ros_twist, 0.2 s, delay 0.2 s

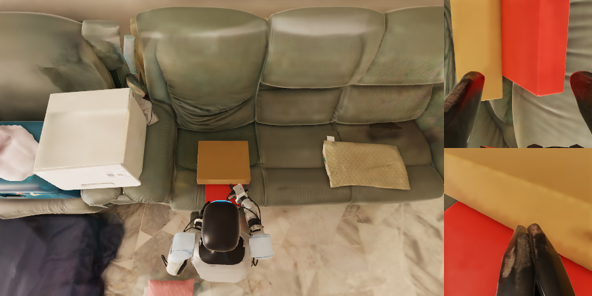R 271 -47 560, 70 53 -48, 55 -83 -11, 0. L 151 74 546, 80 -32 -51, -53 0 -85, 75. Camera 69 10 1797, 33 0 -95, 3 -100 1

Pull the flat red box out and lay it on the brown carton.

right_twist: {linear: {x: 0.004, y: -0.001, z: 0.000}, angular: {x: 0.00, y: 0.00, z: 0.00}}
right_gripper: {position: 0.000}
left_twist: {linear: {x: 0.009, y: -0.012, z: -0.015}, angular: {x: 0.15, y: -0.05, z: -0.11}}
left_gripper: {position: 0.074}
